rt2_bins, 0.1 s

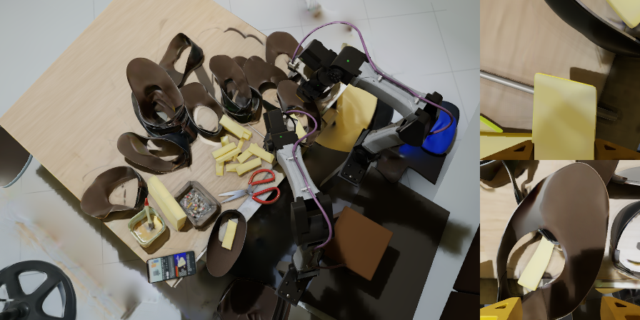R 279 -258 208, 29 -4 -96, -14 -99 0, 40. L 272 -92 76, 5 -30 -95, -99 -15 -1, 26. Camera 199 292 1251, 13 -22 -97, -86 -51 0

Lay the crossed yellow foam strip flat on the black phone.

0 135 136 125 127 128 129 129 130 139 132 127 127 134 201
